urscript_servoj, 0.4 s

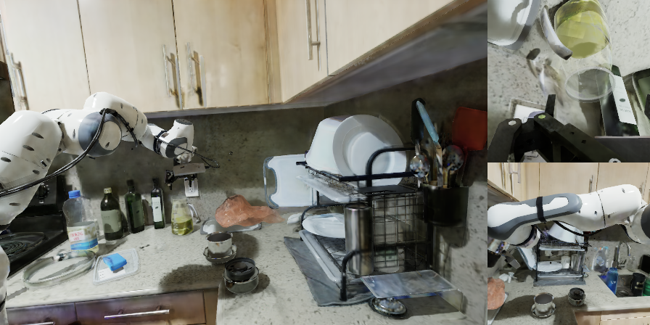R joints 16 36 14 -76 18 129 -57, 686 428 234, 12 47 -87, -96 27 1, 88. Camera 80 -650 467, 69 72 -11, 71 -70 -7
servoj([0.2836, 0.6199, 0.2520, -1.3300, 0.3086, 2.2431, -1.0000])
rq_move(1)

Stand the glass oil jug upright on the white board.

servoj([0.2890, 0.6364, 0.2486, -1.3031, 0.3086, 2.2373, -1.0084])
